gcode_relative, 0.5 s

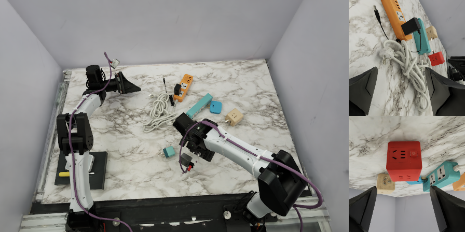R 301 -155 96, 25 -17 -95, 57 82 0, 86. L 569 135 90, 24 -96 -11, -55 -23 80, 75. Camera -3 -21 889, 45 -1 -89, -6 -100 -1

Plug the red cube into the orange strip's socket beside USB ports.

T1 G91 G1 X0.3 Y-0.4 Z0.1 A-0.3 B0.3 C0.1 S85.6
T2 G91 G1 X0.0 Y0.0 Z0.0 A0.0 B0.0 C0.0 S74.7
